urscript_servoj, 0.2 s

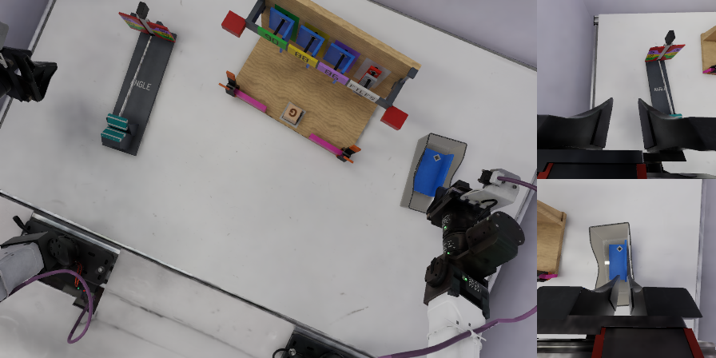R joints -12 97 52 4 -11 -7, 427 -366 76, 77 4 -64, 2 -100 -4, 16. L joints 32 75 45 -5 28 18, 345 439 157, 87 -2 -50, -2 -100 0, 51. Camera 288 -41 865, 3 1 -100, 39 -92 0
servoj([-0.2108, 1.6907, 0.9079, 0.0781, -0.1966, -0.1157]) # right
rq_move(210) # right
servoj([0.5605, 1.3014, 0.7870, -0.0810, 0.4937, 0.3060]) # left
rq_move(111) # left

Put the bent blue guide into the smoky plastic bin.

servoj([-0.2110, 1.6052, 1.0260, -0.1155, -0.1965, -0.1129]) # right
rq_move(211) # right
rq_move(114) # left
